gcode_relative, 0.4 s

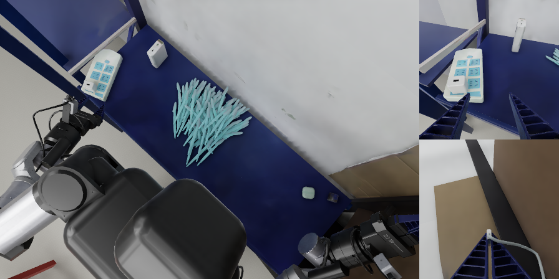R 429 -389 510, 65 -18 74, 2 -97 -25, 7. L 114 528 111, 84 33 -43, 37 -93 0, 64. Camera 147 -8 1126, 14 13 -98, 67 -74 0

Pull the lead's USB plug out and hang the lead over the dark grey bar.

T1 G91 G1 X14.8 Y-7.5 Z-62.7 A7.7 B-6.4 C-1.6 S0.0
T2 G91 G1 X0.6 Y0.1 Z-0.1 A-0.3 B0.0 C0.0 S65.1
